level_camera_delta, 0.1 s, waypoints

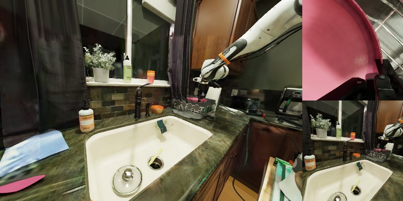R 450 145 816, 6 96 27, -21 28 -94, 3. Camera 305, 1 21 98, 100 -6 0

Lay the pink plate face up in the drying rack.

R500520497501502499497
